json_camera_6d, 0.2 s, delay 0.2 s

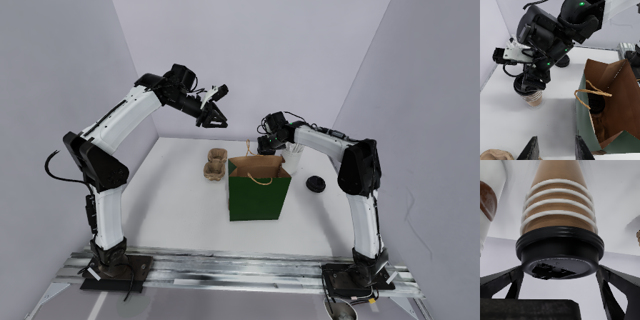R 134 -69 852, -17 13 98, -97 14 -18, 77. L -57 -134 613, 84 34 43, 11 66 -74, 30. Camera 696, 3 -74 -67
{"right": {"position": [0.134, -0.069, 0.852], "rotation": [0.156, 0.983, -0.102, -0.973, 0.135, -0.185], "gripper": 0.077}, "left": {"position": [-0.057, -0.134, 0.613], "rotation": [0.532, -0.670, -0.518, 0.113, 0.662, -0.741], "gripper": 0.030}}

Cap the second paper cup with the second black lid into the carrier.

{"right": {"position": [0.136, -0.080, 0.840], "rotation": [0.149, 0.986, -0.076, -0.974, 0.133, -0.183], "gripper": 0.075}, "left": {"position": [-0.057, -0.134, 0.613], "rotation": [0.531, -0.670, -0.519, 0.112, 0.663, -0.741], "gripper": 0.030}}
